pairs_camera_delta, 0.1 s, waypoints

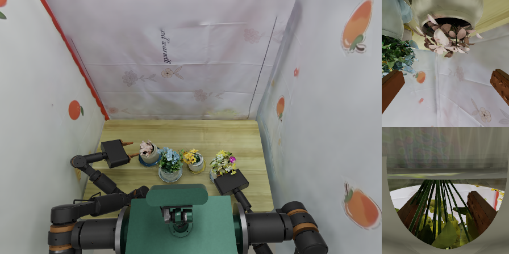R 155 209 1168, -40 -63 67, -91 35 -22, 33. L -302 115 1191, 78 -16 60, -52 -69 50, 72. Camera 1209, -2 -56 -83

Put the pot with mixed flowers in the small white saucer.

R: position x=+1 y=+0 z=+1 rotation rx=+0.0 ry=+0.3 rz=-0.2 grip=-5 | L: rotation rx=+0.0 ry=-0.2 rz=-0.1
